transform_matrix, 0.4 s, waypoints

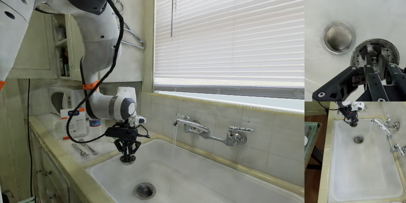R 437 253 167, 1 1 -100, -64 77 0, 14. Camera 130 -351 567, 59 79 -18, 80 -60 1
matrix: -0.767 -0.642 0.014 0.437 -0.642 0.767 0.012 0.253 -0.018 0.001 -1.000 0.167; gripper: 0.014

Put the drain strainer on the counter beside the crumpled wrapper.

matrix: -0.777 -0.629 -0.015 0.387 -0.630 0.777 0.002 0.302 0.010 0.011 -1.000 0.247; gripper: 0.000
